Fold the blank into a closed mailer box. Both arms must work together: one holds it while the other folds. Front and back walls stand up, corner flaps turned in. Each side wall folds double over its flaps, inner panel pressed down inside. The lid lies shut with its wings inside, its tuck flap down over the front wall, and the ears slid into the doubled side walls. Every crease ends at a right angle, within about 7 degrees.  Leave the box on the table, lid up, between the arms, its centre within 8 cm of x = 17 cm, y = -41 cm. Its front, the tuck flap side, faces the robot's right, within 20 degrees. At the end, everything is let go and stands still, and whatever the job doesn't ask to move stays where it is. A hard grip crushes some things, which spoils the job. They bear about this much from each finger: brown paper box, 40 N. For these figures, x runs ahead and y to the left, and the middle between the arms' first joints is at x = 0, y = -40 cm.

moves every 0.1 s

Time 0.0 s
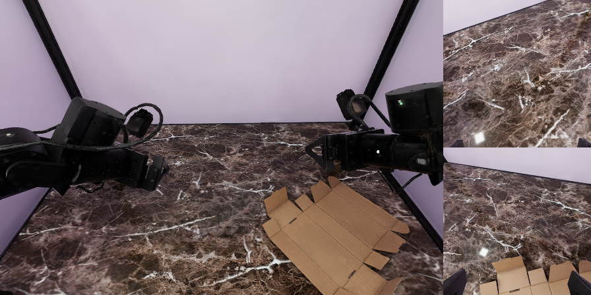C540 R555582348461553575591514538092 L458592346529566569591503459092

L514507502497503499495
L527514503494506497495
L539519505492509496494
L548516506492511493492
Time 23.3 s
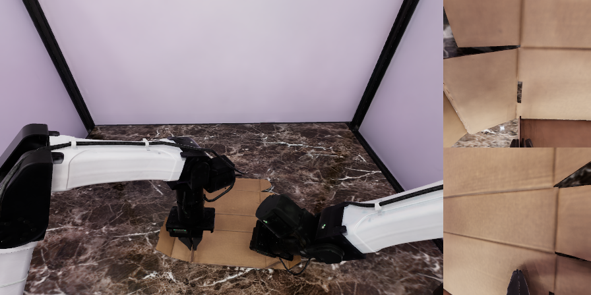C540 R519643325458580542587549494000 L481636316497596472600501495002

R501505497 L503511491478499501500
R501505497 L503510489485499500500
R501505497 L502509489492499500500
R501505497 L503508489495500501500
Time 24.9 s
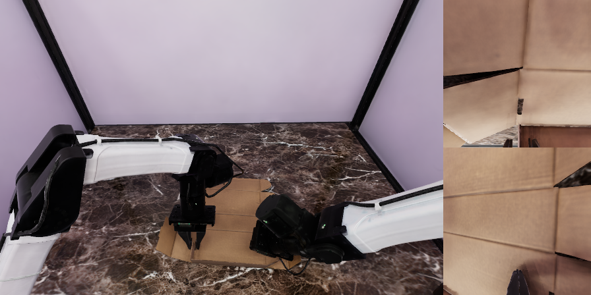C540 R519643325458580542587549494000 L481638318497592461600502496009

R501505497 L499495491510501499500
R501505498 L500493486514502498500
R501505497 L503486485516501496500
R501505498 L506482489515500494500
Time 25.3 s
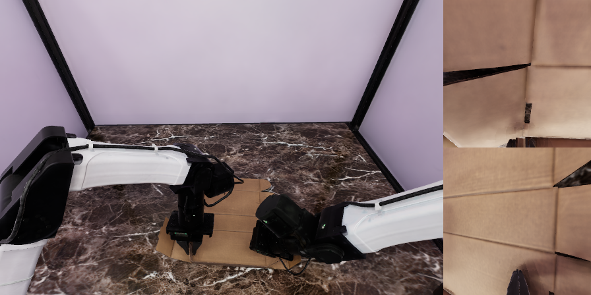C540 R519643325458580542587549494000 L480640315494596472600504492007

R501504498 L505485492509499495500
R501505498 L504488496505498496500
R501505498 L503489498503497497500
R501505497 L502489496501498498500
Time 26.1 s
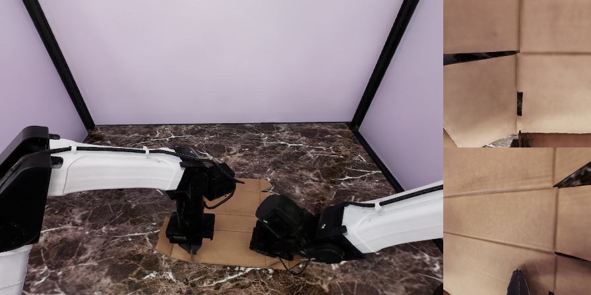C540 R519643325457580542587549494000 L481639315498598480600501494001

R501505498 L499492495
R501505498 L499493495
R501505498 L499495495
R501505498 L499496497491502500500
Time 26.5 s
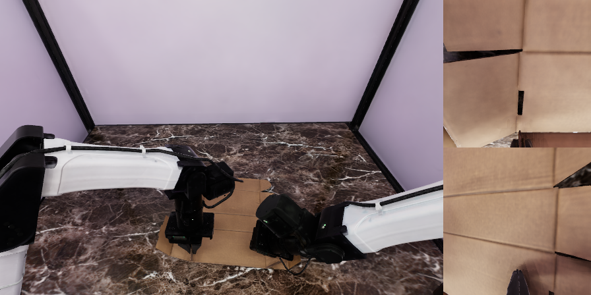C540 R519642325457580542587549494000 L481638315498598480600501496001

R501505498 L500497499484502501500
R501506498 L500499500477502502500
R501507498 L500505500470502502500
R501508498 L500509497475501501500
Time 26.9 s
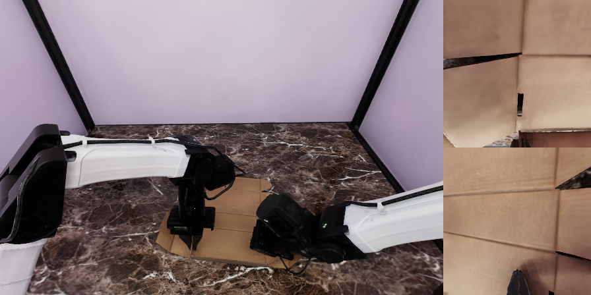C540 R519642325457580543586550494000 L481636316496594466600502495001

R501508498 L500508496483501500500
R501508498 L500506496490501499500
R501507498 L500504497493501500500
R501507498 L500504496493501500500
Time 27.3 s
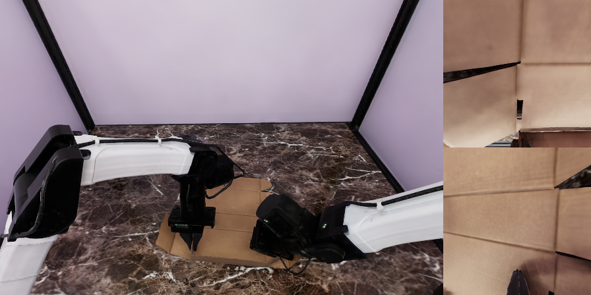C540 R519642325457580542587550494000 L481637316496592460600502494001

R501507498 L500504496493500500500
R501507498 L500504496493500500500
R501507498 L500504497495499500500
R501507498 L499502498497500501500
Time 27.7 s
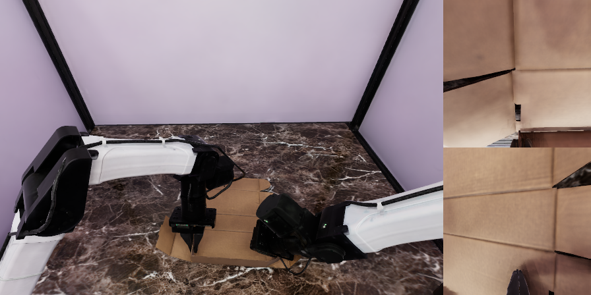C540 R519642324457580542587549494000 L482638315496589455600501493001

R500507498
R500507498
R500507498
R500507498
R500507498
R500507498
R500507498496499495500
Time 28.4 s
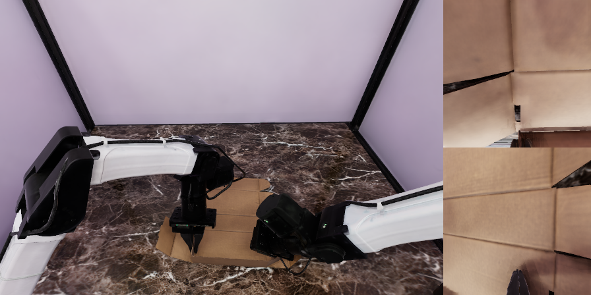C540 R519642324458580542587549494000 L482638315496589455600501493001

R500508499493499491500
R500508499490498487500
R501509498488498485500
R501508498491498489500 L499504502
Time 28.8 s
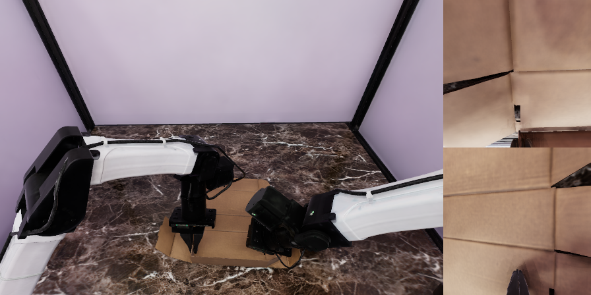C540 R518642324467587535592539491000 L481638315496589454600501493001

R501508498494498493500 L500507503502500500500
R501508498497498497500 L500507504
R501508498498498498500 L500510505
R501508498498498498500 L500513506503500500500
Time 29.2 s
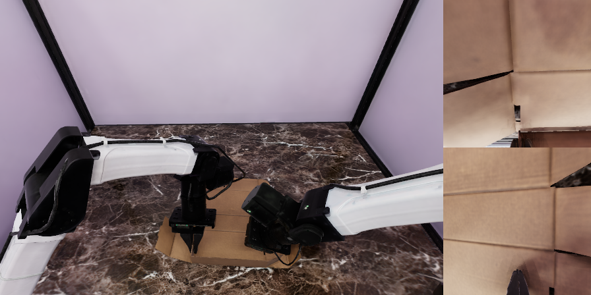C540 R518642324469589534593536490000 L481638315496589454600501493001

R501508498498498498500 L500514506504500500500
R501508498498499498500 L500513506504500500500
R501508498498498498500 L500512506504500500500
R500507498 L500512506504500500500
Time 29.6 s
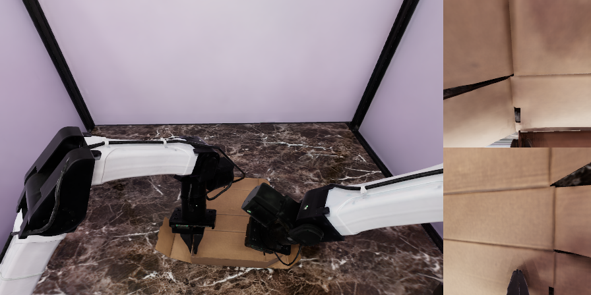C540 R519642324469589533593536490000 L481638315496589454600501493001

R501507498 L500511506504500500500
R500507498 L500511506504500500500
R500507499 L500510506504500500500
R499506500 L500507506503500500500
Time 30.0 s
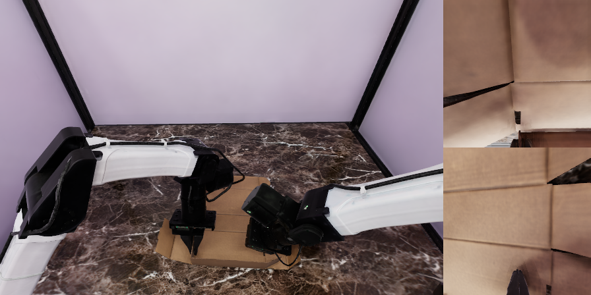C540 R519643324470590533593535490000 L481640315496589455600501493001

R499506500 L501505506503500500500
R499506500 L501504505
R498505500 L501504505
R498506500 L501503505
R498506500 L501503505
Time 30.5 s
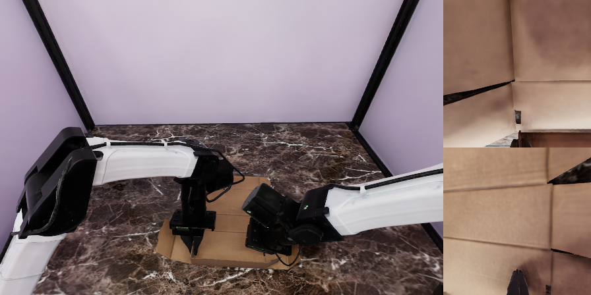C540 R519643324470590533593535490000 L481640315496589455600501493001

R498505500 L501502504
R498505500 L501502504
R498505500 L501502503
R498505500 L501502503
R498505500 L501502503
R498505500 L500502503
R498505500 L500501503
R498505500 L500502502
R498505500 L500501502
R498505500 L500501502
R498505500 L500501502
R498505500 L500501502
R498505500 L500501502
R498505500 L500501502
R498505500 L500501502
R498505500 L500503503
R498505500 L500505504
R498505500 L500505504
R498505500 L500504504
R498505500 L500504504501500500508
R498505500 L500504504501500500508
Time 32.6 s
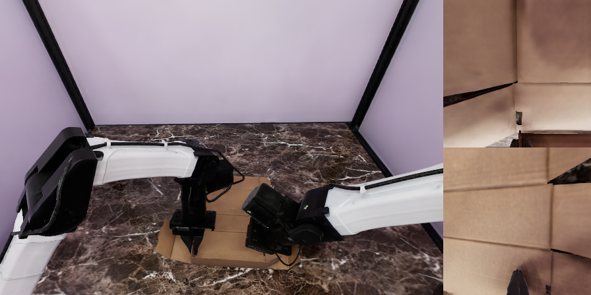C540 R519643324470590533593535490000 L481641317496590457600502493003

R498505500 L500504504501500500507
R498505500 L501497495497500499500
R498505500 L501496494497500499500
R498505500 L502496494497500499500
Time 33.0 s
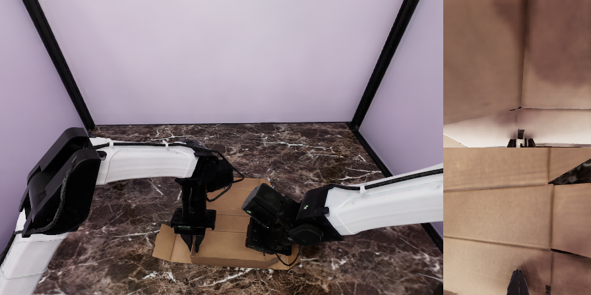C540 R519643324470590532593535490000 L481643318495591459600502494006

R498505500 L502496494497500499515
R498505500 L502496494497500499515
R498505500 L503497495498500498509
R498505500 L503497495
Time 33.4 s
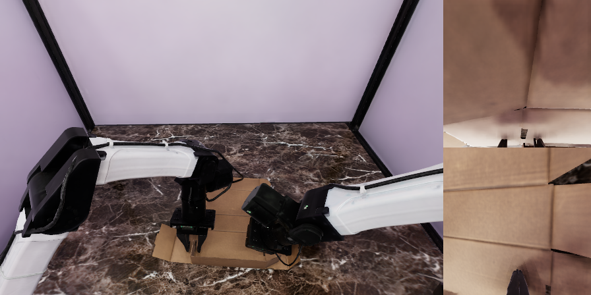C540 R519643324470590532593535490000 L481643318495591459600503494020

R498505500 L503497495
R498505500 L503497495
R498505500 L502486501
R498505500 L501475507
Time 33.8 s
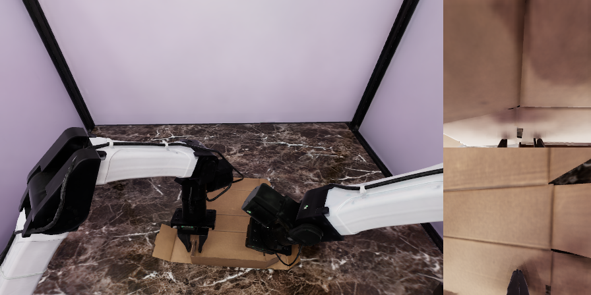C540 R519643324470590532593535490000 L482642318496591458600501494020

R498505500 L500468511501500500500
R498505500 L499465513504501500500
R498505500 L493468511504501502500
R498505500 L491468511506501503500
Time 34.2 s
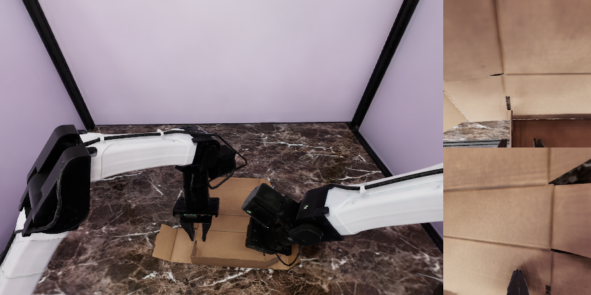C540 R519643324470590532593534490000 L484634321499592460600498495020

R498505500 L489466513511501497505
R498505500 L486464513516501492505
R498505500 L484460512520501487505
R498505500 L487457515524502483500
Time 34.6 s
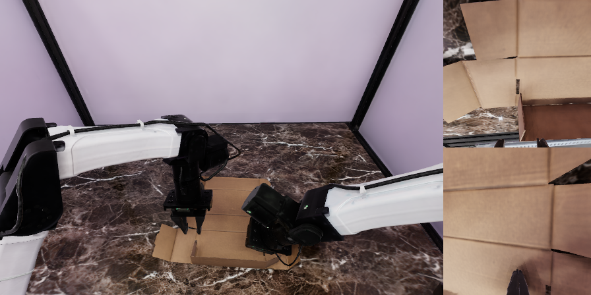C540 R519643324470590532593534490000 L481626322505595469600493494025

R498505500 L491470530523500479500
R498505500 L492487543520498477500
R498505500 L492502554517496476500
R498505500 L494507558515496474500
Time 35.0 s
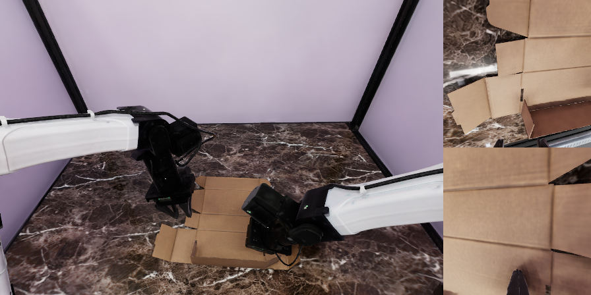C540 R519643324470590532593534490000 L475624331523596483597476497026

R498505500 L500502555516498472500
R498505500 L503495554517499469500
R498505500 L504490554518499468500
R498505500 L504488554518499468500
